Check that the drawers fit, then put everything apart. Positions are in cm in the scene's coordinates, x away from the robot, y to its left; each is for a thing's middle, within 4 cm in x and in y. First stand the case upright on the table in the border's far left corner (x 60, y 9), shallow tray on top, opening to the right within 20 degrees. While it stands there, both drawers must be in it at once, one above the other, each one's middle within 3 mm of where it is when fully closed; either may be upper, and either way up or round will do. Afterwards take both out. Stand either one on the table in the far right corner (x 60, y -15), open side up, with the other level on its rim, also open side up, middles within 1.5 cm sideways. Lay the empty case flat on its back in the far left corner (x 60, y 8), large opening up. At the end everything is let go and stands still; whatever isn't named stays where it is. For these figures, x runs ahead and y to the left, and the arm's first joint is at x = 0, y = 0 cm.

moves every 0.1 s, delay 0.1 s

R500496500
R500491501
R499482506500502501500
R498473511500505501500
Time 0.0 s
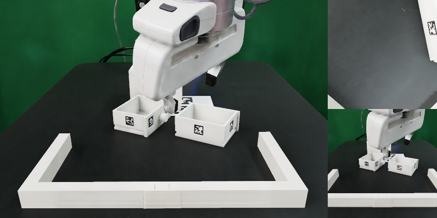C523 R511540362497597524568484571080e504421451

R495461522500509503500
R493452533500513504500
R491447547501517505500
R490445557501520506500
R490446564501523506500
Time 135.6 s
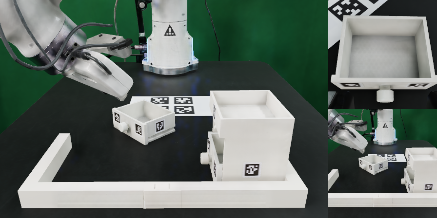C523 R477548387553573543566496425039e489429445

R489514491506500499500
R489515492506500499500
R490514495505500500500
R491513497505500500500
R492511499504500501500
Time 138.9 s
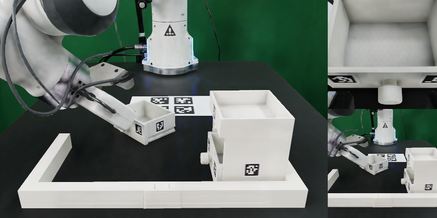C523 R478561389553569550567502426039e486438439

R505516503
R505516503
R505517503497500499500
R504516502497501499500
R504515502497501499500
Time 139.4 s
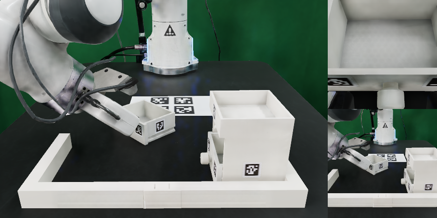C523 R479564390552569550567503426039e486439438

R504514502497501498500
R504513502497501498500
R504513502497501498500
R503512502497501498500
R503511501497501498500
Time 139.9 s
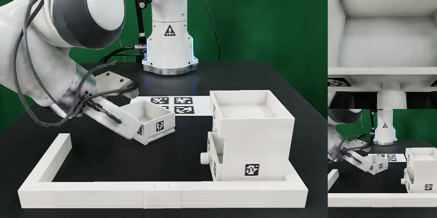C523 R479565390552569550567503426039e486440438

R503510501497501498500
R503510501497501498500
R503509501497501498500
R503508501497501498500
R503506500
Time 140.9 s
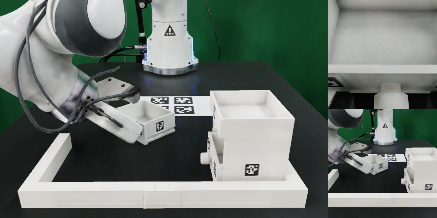C523 R480568390554570548567500426039e486441437

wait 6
R500498500500500500460
R500498500500500500460
R500498500500500500476
R500498500500500500482
R500498500500500500482
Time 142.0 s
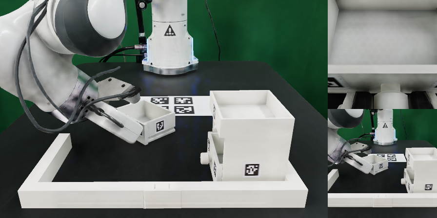C523 R480567390554570548567499426018e486440438

R500498500500500500482
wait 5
R500497501
R500494501
R501488498501503500490
R502483495501505500490
R504479489501510500490
R505477484502515500490
R507478478502520500490
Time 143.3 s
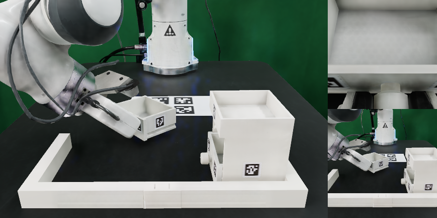C523 R481562386558570541559498420018e487438439

R508481474502523500490
R508484471502526500490
R507487468502527500490
R505489467502528501490
R505490466502528500490
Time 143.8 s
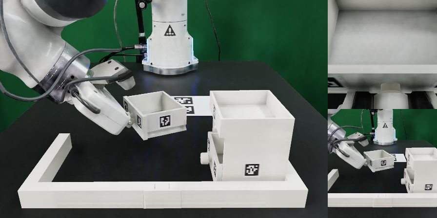C523 R485556375568570524534498406018e487436441

R506490467502528500490
R508491469502526500490
R507494478502519500490
R508497483502516500490
R509499487502514500490
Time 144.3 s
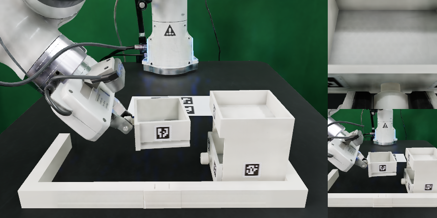C523 R487553364571570504507499400018e487435441

R510500488502513500490
R508500493502509500490
R508501495501507500490
R509502496501507500490
R510503496501507500490
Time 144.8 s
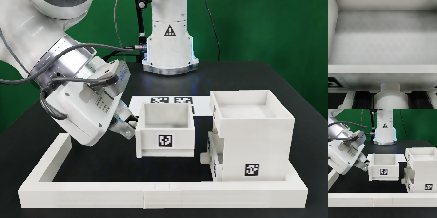C523 R490554360572569496496498400018e488435441

R509502497502506500490
R509503498502504500490
R508503499502503500490
R507503500502503500490
R505503500501503500490
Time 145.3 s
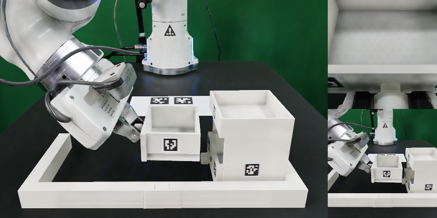C523 R492554359572569495494499400018e489435441

R504503500
R503502500
R503502500
R503501500
R502501500
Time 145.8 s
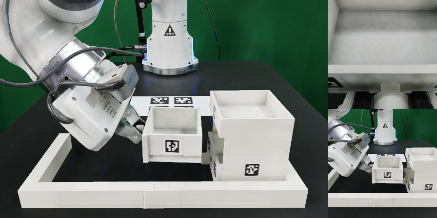C523 R492555359572570494493499400018e489435441

hold
hold
R498499500
R498499500
R498499500
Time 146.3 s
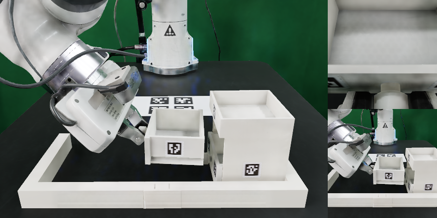C523 R493555359571570494492500400018e489435441

R499499500
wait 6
R501500501
R503501501
R506501501
R508502501
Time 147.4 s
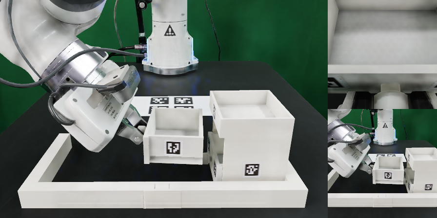C523 R493555359572569494492500400018e488435441

R509502500
R509502500
R508502499
R508501499
R508501499
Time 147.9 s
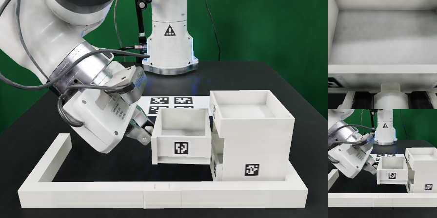C523 R496555360572569494492500400018e489434441

R509501499
R509501500
R509501500
R508500500
R506500501
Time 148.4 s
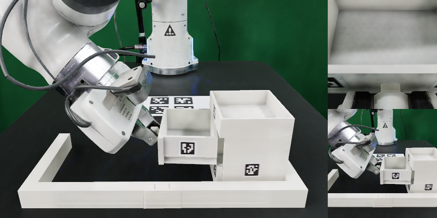C523 R498556360572569494492500400018e489434441

R505500502
R504500502
R503501503
R503501503
R503501503
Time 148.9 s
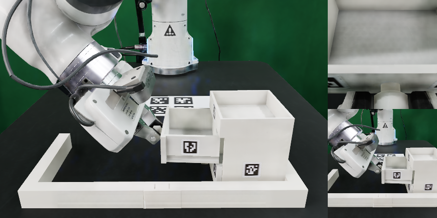C523 R499556361572569494492500400018e490434441

R503500502
R504500501499499500490
R504501500
R505501499499498500490
R506501499499497500490
R507501498499496500490
R507501498499496500490
